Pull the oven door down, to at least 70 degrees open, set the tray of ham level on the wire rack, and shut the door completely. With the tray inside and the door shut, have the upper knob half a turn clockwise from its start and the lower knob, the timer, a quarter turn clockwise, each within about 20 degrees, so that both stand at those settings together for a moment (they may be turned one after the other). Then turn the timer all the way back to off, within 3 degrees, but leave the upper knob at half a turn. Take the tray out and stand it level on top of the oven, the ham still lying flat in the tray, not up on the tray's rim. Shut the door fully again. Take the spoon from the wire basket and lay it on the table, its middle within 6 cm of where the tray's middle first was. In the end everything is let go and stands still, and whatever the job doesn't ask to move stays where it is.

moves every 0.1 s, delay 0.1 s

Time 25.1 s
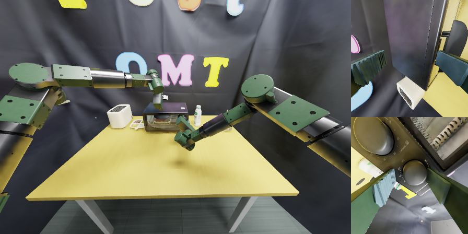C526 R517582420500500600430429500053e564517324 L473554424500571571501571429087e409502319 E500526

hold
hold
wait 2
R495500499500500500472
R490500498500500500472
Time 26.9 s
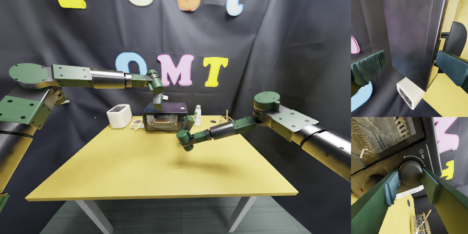C526 R516583419501500600545411500036e584537335 L472555424500571571501571429087e409502319 E500526

R501501500499500548490e514524505
R500501500499500548490
R501501500500500548490
R500501500500500547490
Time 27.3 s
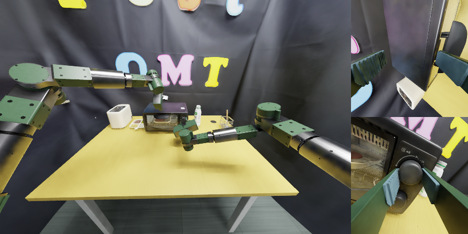C526 R515583419500501600594467500036e591549337 L472555424500571571501571429087e409502319 E500526

R500501500500500548490e509528501
R501501500500500548490e508527500
R501501500500500543490
R501502500499501540490
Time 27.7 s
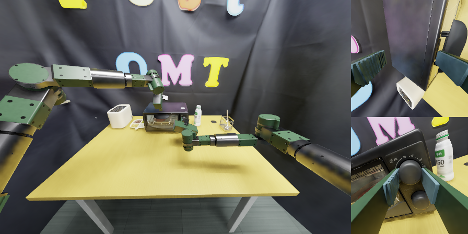C526 R515584419499500600592539501036e595562338 L472555424500571571501571429087e409502319 E500526

R501502500499500528490
R501502500500500517490
R500501500500500508490
Re499497501
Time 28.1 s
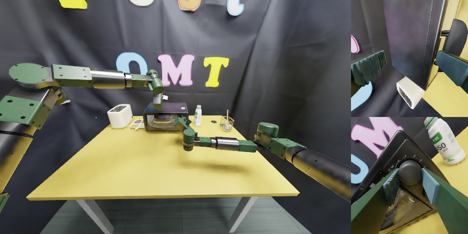C526 R514583419499500600571571500036e597570337 L472555424500571571501571429087e409502319 E500526

Re499495501
hold
hold
hold
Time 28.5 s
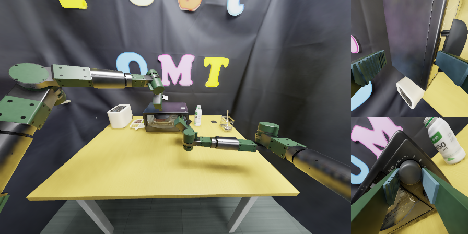C526 R514583419499501600571571500036e597570337 L472555424500571571501571429087e409502319 E500526

R501500500500500500525
R501500500500500500525
R500500500500500500512
hold
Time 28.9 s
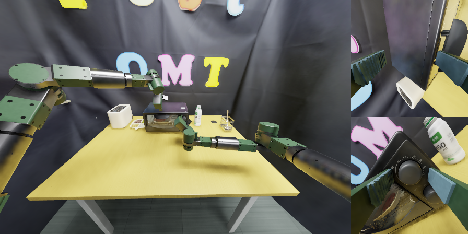C526 R515583419499501600571571500060e597570337 L472555424500571571501571429087e409502319 E500526

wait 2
R500501489
R500501478
R500507483499500482500
R500513491498500463500
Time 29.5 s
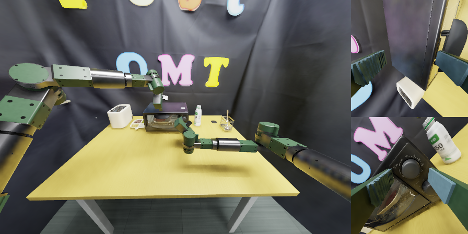C526 R515584413499501600579562500060e596567337 L472555424500571571501571429087e409502319 E500526

R499515496497500456500
R499516500497500453500e479461501
R499516501497500451500e474461499
R499515500497500450500
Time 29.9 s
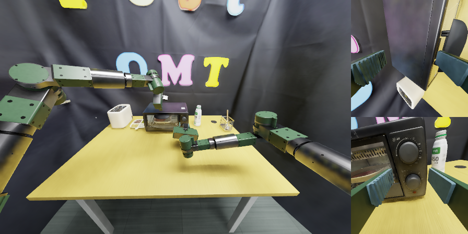C526 R515592412502506600600494499060e589555337 L472555424500571571501571429087e409502319 E500526

R499516499496500453500
R499516499497500456500
R499511506498500469500
R498507512499500481500e484492497
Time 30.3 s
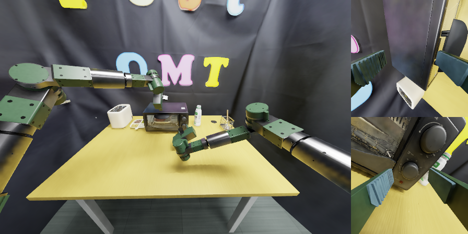C526 R515598412506508600579439500060e580546336 L472555424500571571501571429087e409502319 E500526

R499503515499499491500e492496498
R500501518
R500500511
hold
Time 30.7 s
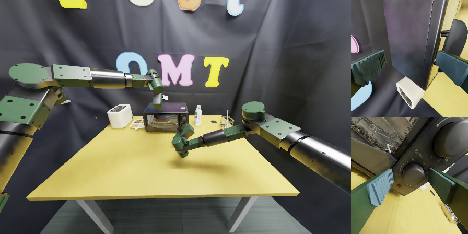C526 R514599419506507600571430501060e576545336 L472555424500571571501571429087e409502319 E500526

hold
hold
R501499500500500500465
R503498500500500500465
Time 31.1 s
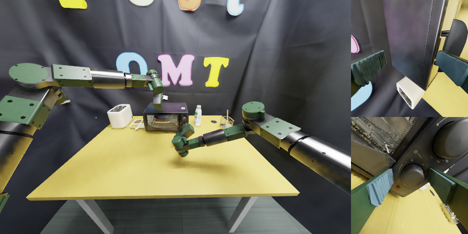C526 R514598419507507600571430500053e577545336 L472555424500571571501571429087e409502319 E500526

R502499500500500500481
R501500500500500500490
R500501500500500506490
R500501500500500513490
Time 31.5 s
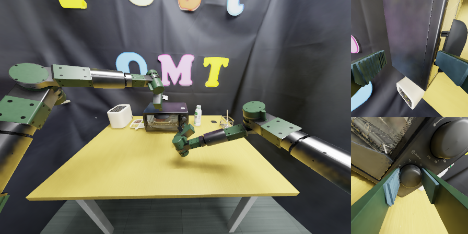C526 R515598419506507600573431500036e578545336 L472555424500571571501571429087e409502319 E500526

R500501500500500526490
R500500500500501537490
R501501501500501543490
R501501501500500546490
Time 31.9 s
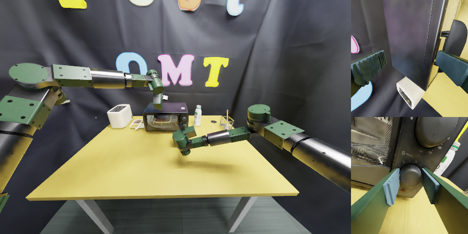C526 R515598419502510600598479500036e586552337 L473555424500571571501571429087e409502319 E500526

R501501500500500546490
R501501500500500547490e523524500
R502501501500500543490e519522499
R502501501499500538490
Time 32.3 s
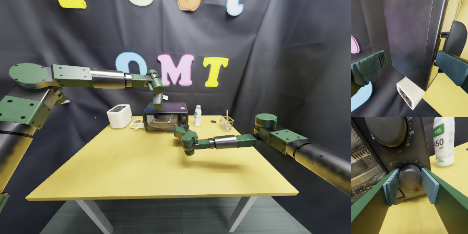C526 R515598419496509600591541500036e595561338 L472555424500571571501571429087e409502319 E500526

R501501500499500527490
R501502500500500516490
R500502500500500508490
hold
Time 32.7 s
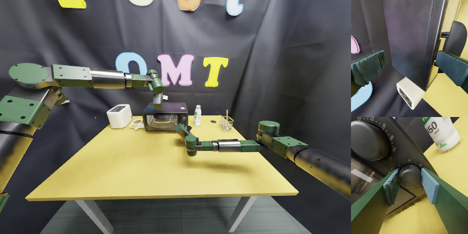C526 R515598419493507599571571500036e599568337 L472555424500571571501571429087e409502319 E500526

hold
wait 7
R500500500500500492490
R500500500500500485490
R500500500500500472490
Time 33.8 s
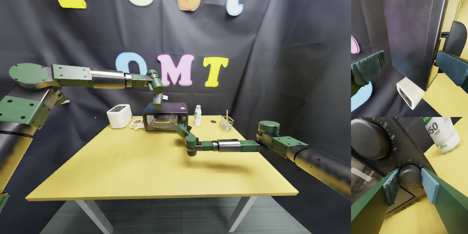C526 R515598419493508599575566500036e598567337 L472555424500571571501571429087e409502319 E500526

R500500500500500461490
R500499500500500456490
R500498500501500452490
R499498500501499451490e466462496
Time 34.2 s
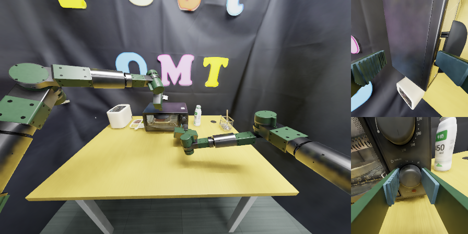C526 R515598419499510600600500501036e589553337 L472555424500571571501571429087e409502319 E500526

R498498500500499451490e463464494
R499498500500500455490
R499498500501500459490
R499499500501500471490
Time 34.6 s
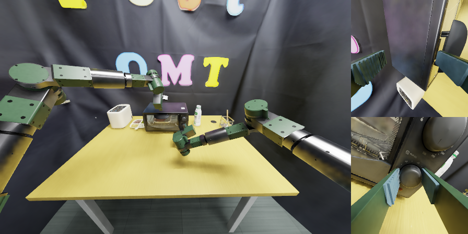C526 R515598419506508600576435501036e577542335 L472555424500571571501571429087e409502319 E500526

R499500500500500483490
R499500500500500492490
R500500500500500497490
hold
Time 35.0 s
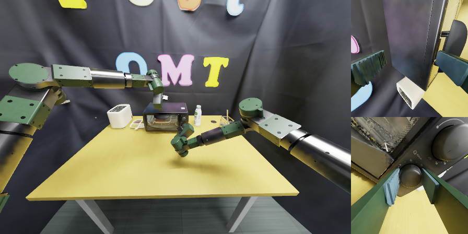C526 R515598419507506600567425500036e572540334 L472555424500571571501571429087e409502319 E500526

hold
R500500500500500498519
R500500500500500498519
R500500500500500501508
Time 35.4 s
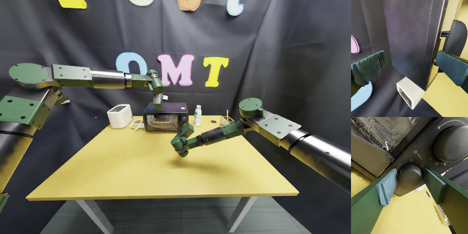C526 R515598419507506600564423500050e572540334 L472555424500571571501571429087e409502319 E500526

hold
hold
hold
R500500490
R500501480
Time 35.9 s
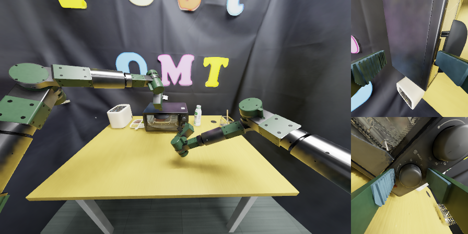C526 R515598418507507600565424500054e573539334 L472555424500571571501571429087e409502319 E500526

R503497471497501509500
R507492464494501517500
R511487473492502525490
R515484483490503531490
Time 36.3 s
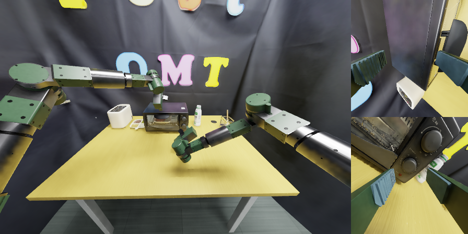C526 R516597405506515599578437505051e578536334 L472555424500571571501571429087e409502319 E500526

R515484485490503533489
R515484486490503533491
R516484486489502533490
R516484486489502533492
